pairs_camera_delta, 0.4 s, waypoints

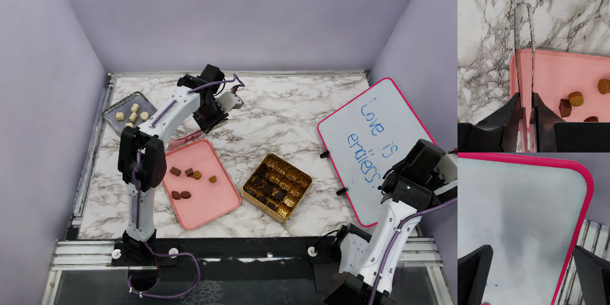R 532 87 795, 82 0 57, 33 82 -47, 88. L -74 -83 998, 21 29 94, 52 78 -35, 13. Camera 953, 0 -50 -87

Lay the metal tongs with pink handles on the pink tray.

R: position x=+0 y=+0 z=+0 rotation rx=+0.1 ry=+0.0 rz=+0.0 | L: position x=-13 y=+31 z=-26 rotation rx=+2.5 ry=-18.3 rz=-32.8 grip=-13
